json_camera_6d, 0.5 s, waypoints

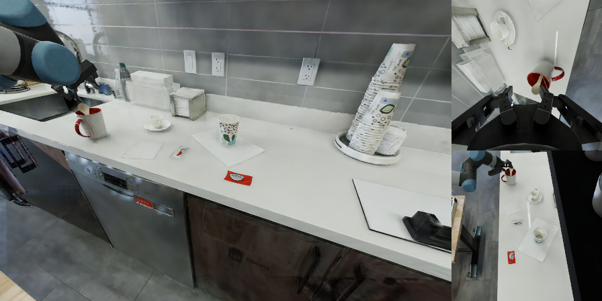R -501 -210 653, -19 30 93, -51 79 -36, 61. Camera 385, 3 -85 -53
{"arm": {"position": [-0.501, -0.210, 0.653], "rotation": [0.841, 0.541, -0.001, -0.505, 0.785, -0.359], "gripper": 0.061}}

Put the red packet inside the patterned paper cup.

{"arm": {"position": [-0.335, -0.153, 0.681], "rotation": [0.913, 0.278, -0.300, -0.375, 0.862, -0.342], "gripper": 0.061}}
